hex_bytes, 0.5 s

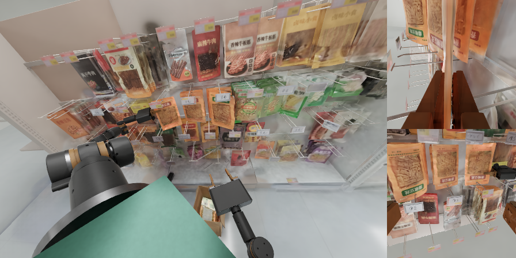R 31 556 340, -26 -5 96, -96 1 -26, 72. L -322 445 813, 97 -6 25, -24 10 97, 3. Base. Head 49 43. Camera 1356, -10 62 78, 99 16 0

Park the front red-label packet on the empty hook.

80080080080080080000D8178E7862687767960FCC800800800800800
